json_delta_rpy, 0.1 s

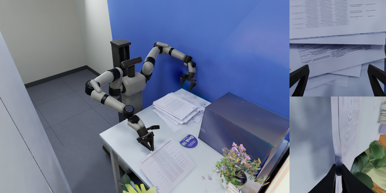R 585 -268 95, 70 5 -71, 71 3 70, 8. L 303 354 127, 3 -42 -91, -100 -4 -1, 86. Base. Camera 1098 -742 933, -64 52 -56, 64 77 0

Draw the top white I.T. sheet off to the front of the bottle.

{"right": {"position": {"x": 5.9, "y": -4.4, "z": -16.0}, "rotation": {"roll": -0.3, "pitch": 1.1, "yaw": -0.5}, "grip": 0.00}, "left": {"position": {"x": -1.6, "y": 0.2, "z": -2.4}, "rotation": {"roll": -0.2, "pitch": 0.4, "yaw": 0.2}, "grip": 1.00}}
